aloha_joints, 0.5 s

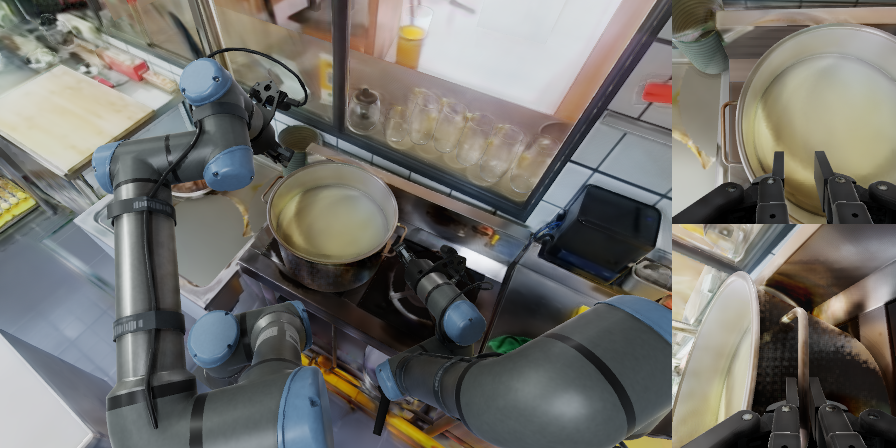R joints -33 -108 -141 44 84 67, 436 72 196, 58 70 -42, 8 -56 -83, 9. L joints -45 -54 -111 -85 71 41, 369 371 414, 45 0 -89, 0 -100 0, 22. Camera -88 -62 1006, 50 31 -81, 53 -85 0
[-0.783, -0.938, -1.946, -1.485, 1.246, 0.715, 0.26, -0.581, -1.878, -2.459, 0.764, 1.465, 1.171, 0.11]

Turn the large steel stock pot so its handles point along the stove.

[-0.783, -0.938, -1.946, -1.485, 1.246, 0.715, 0.25, -0.547, -1.867, -2.481, 0.777, 1.416, 1.198, 0.00]
